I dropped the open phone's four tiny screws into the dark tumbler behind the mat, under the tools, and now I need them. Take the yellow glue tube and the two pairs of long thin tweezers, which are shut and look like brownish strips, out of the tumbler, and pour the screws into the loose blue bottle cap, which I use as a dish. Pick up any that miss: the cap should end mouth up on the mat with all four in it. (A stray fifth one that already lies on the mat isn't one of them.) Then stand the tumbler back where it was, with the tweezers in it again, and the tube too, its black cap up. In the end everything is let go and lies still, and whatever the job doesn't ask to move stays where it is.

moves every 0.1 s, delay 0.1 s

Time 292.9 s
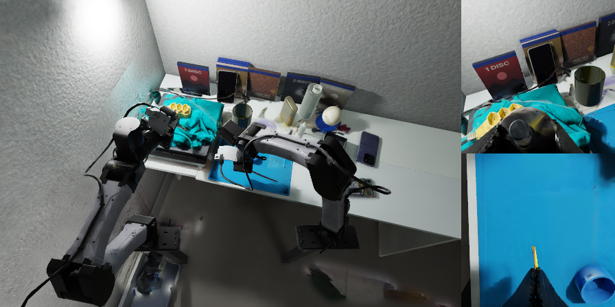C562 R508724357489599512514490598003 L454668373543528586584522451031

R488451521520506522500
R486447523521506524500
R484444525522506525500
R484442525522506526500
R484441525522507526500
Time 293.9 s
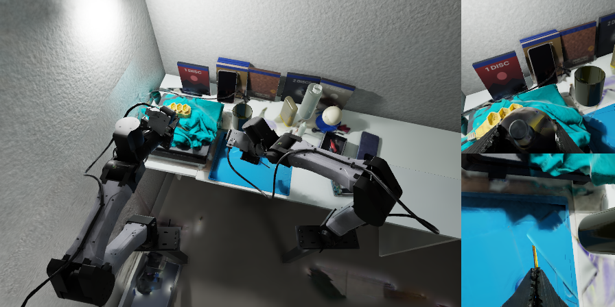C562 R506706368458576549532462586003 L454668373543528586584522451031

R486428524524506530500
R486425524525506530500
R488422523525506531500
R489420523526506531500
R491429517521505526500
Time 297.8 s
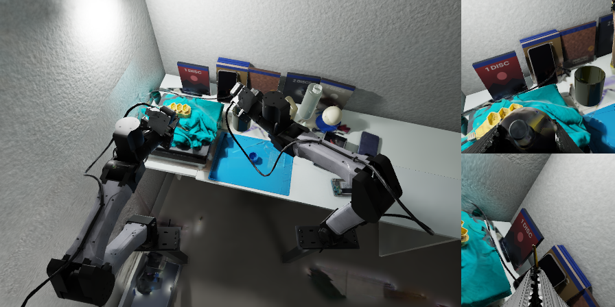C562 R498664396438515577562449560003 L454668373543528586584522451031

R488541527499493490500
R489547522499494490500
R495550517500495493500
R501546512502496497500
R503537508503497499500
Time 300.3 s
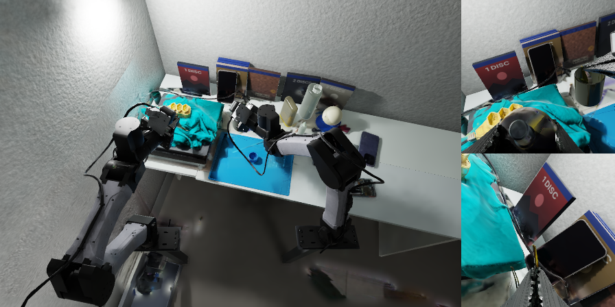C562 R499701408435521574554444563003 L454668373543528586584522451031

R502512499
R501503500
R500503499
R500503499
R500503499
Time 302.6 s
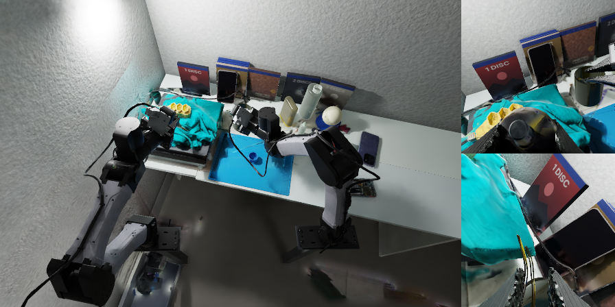C562 R500706407435524572551444565020 L454668373543528586584522451031

R500493500
R500493500
R510491490500501501500
R520487479498502501500
R528481474498502502500
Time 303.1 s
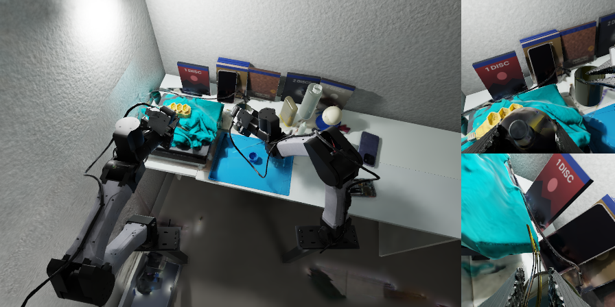C562 R502711404435529571549445568020 L454668373543528586584522451031

R531471475494506503511
R533473478490509504511
R536484477483511502515
R539495475479513500509
R537502477479513499513 L514500503498497499500
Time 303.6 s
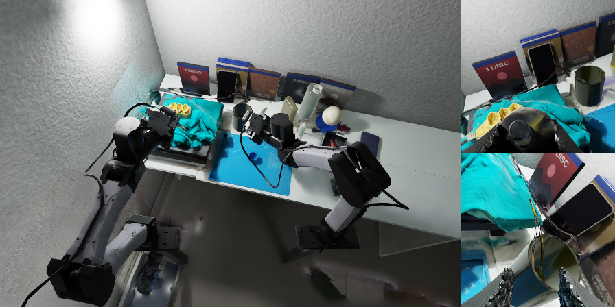C562 R514703393441536572557455569039 L454668373543528586584522451031

R533505478480512499508 L529500506497493497500
R530507480481510499505 L540500510496490496500
R523506485486508499500 L525494511499488495500
R523504485487508499508 L517485515501483494500
R524502483487508499507 L519479516503481493500
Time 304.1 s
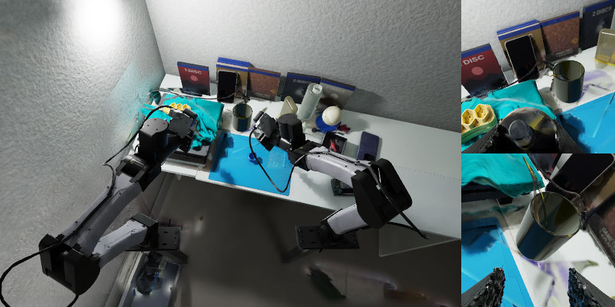C562 R522704387448550569563468570049 L467673373542535584584519449031

R527499481486509500500 L531478516503482493500
R522497485489507500500 L523481513503485493500
R522498485489507500505 L519483513503483493500
R523500483487507500505 L521482512503482493500
R525497481486508500500 L532481512503482493500
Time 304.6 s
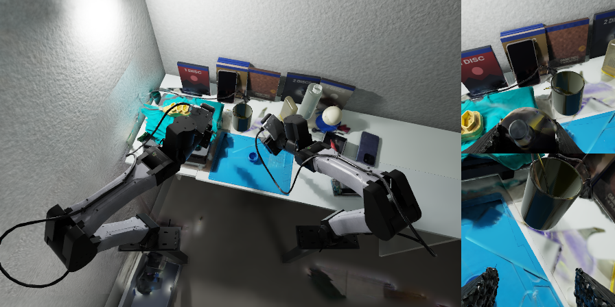C562 R530707381455562564569479569059 L481671376530536589591517462031

R519493485490507500500 L525484509502486493500
R518491485490506501500 L521489510501485494500
R519490485490507501500 L522494510501483494500
R521487485490508501500 L529498510499483495500
R515483488492506502500 L525503505498487497500
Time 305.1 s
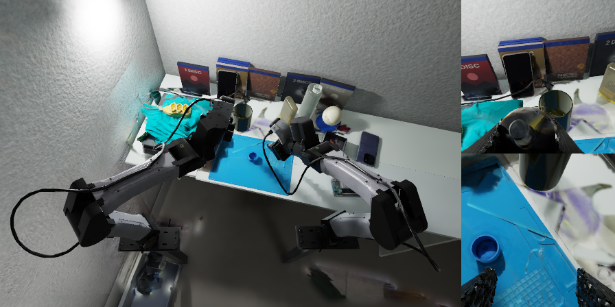C562 R539710374462573557575488565059 L497667379522533592596511473031

R512484489493505502500 L516506504498487498500
R511486490493504502500 L509506504498487498500
R510486489494503502500 L511507504498488499500
R508485491496502503500 L511509503498490500500
R505484492497502503500 L508509502498491501500
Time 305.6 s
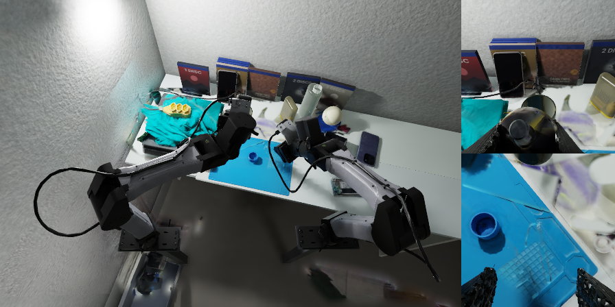C562 R544710371467579552579493561059 L505669381515534593598507482031

R503483494498501503500 L505508501498492501500
R502483495498501504500 L504506500498493502500
R502483496499501504500 L504506500498493502500
R502483496499501504500 L504508500498494502500
R501482496500501504500 L504509500498494502500
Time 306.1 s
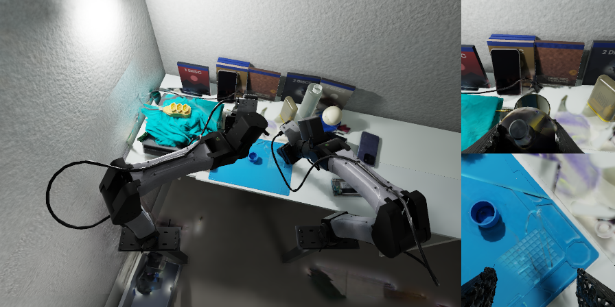C562 R546710368468582548581497559059 L509670382511535593599505487031

R500482497500500504500 L502509499499494503500
R498481499501500504500 L500507499499495503500
R497481500502500503500 L498505499499496504500
R497482500502499503500 L497504499499496503500
R497483500502499503500 L497503499500496503500
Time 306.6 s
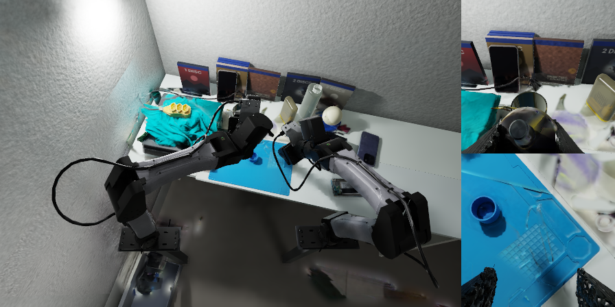C562 R547710367469582547582498558059 L510671381510536593599504488031

R497485500502499503500 L497505499500496504500
R498491500 L497505499500497504500
R499497499 L498504499499498503500
hold
hold
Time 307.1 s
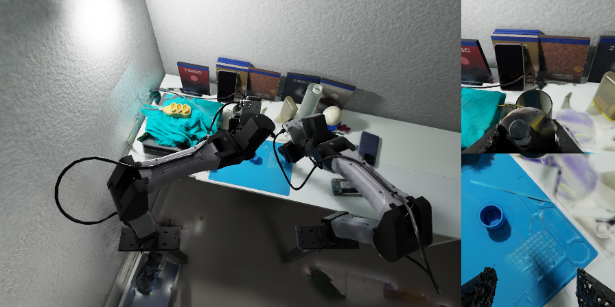C562 R546706367466581548581499559059 L509672381506537593599507491031

hold
hold
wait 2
L501498515499501500500
L500497530498501500500
L501496540496501501500
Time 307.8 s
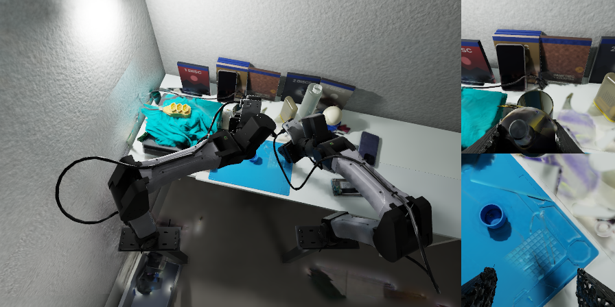C562 R546706367466581548581499559059 L511671383505536593599507492031

L498499546495502502500
L498502546493504504500
L500505542493506505500
L502508542492507506500
L502510542492507506500
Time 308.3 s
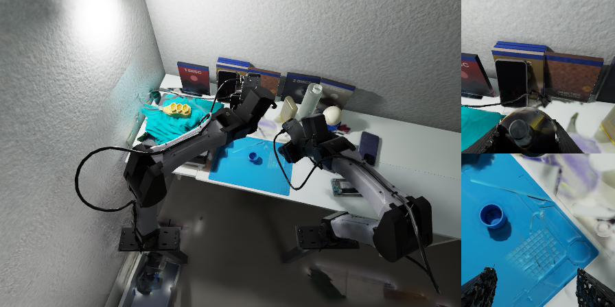C562 R546706367466581548581499559059 L510669402502540592600507495031

L502511541492507506500
L500524533493507506500
L500536526493507505500
L501547515494507504500
L504554510496506502500
